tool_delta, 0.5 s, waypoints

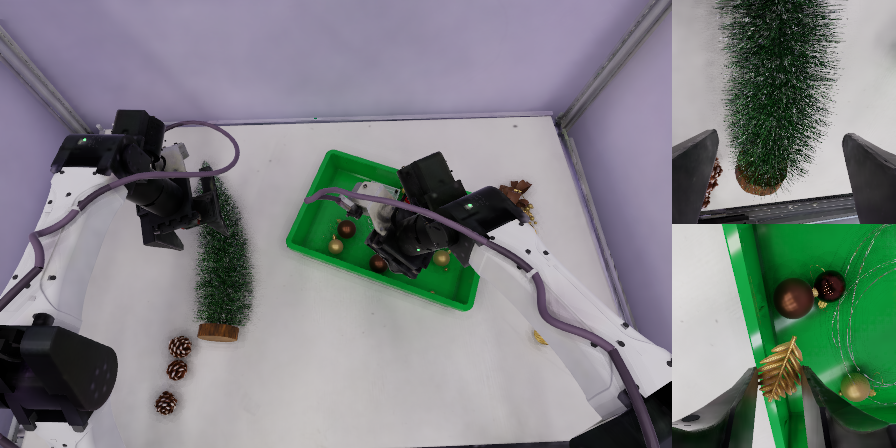R 106 634 224, -39 90 18, 49 4 87, 29. L -246 637 270, 18 97 14, 95 -21 24, 87. Camera 758, 0 91 41, 100 0 0

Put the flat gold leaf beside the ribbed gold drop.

R438509449480507530471 L494496506501497499500
